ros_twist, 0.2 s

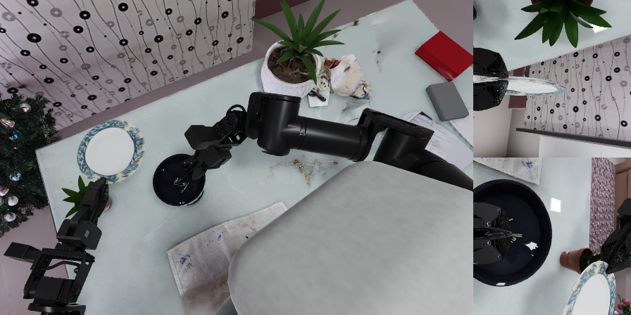R 371 144 126, -13 75 -65, 99 17 0, 2. L 408 334 194, 87 -40 -30, 27 -12 95, 3. Camera 152 62 858, 29 -10 -95, -34 -94 0

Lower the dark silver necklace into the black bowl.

right_twist: {linear: {x: 0.000, y: 0.001, z: 0.006}, angular: {x: 0.01, y: 0.00, z: 0.04}}
right_gripper: {position: 0.036}
left_twist: {linear: {x: 0.000, y: 0.000, z: 0.000}, angular: {x: 0.00, y: 0.00, z: 0.00}}
left_gripper: {position: 0.000}
